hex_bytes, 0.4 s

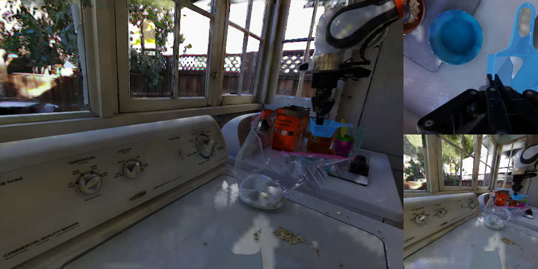R 424 106 679, 9 100 -1, -16 1 -99, 2. Camera 313, 2 26 97, 100 -7 0

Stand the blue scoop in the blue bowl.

A0A5AB9C779D8D888BFEE
